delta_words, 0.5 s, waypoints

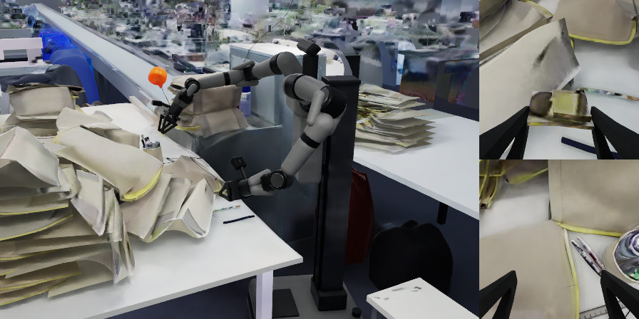R -353 619 2086, -54 77 -32, -34 14 93, 75. L -43 685 1542, -65 44 62, 73 12 67, 54. Camera 812, 0 34 94, 100 0 0

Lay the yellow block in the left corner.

R left 78 down 16 away 68 tipaway 4 cw 8 tipleft 12 open 2 L right 37 down 63 near 133 tipaway 6 ccw 11 tipright 1 close 41
